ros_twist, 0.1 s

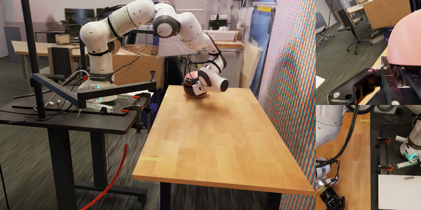R 391 423 108, -68 72 -15, 71 58 -40, 4. Camera 569 -1275 553, -20 92 -34, 98 21 0

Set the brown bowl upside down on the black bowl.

twist: {linear: {x: 0.001, y: -0.002, z: -0.004}, angular: {x: -0.01, y: 0.00, z: -0.03}}
gripper: {position: 0.000}
